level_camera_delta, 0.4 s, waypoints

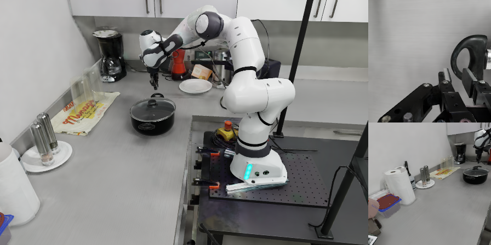R -165 685 1460, 8 98 21, -12 21 -97, 23. Camera 844, 0 54 84, 100 0 0

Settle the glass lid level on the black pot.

R501419392481498498499
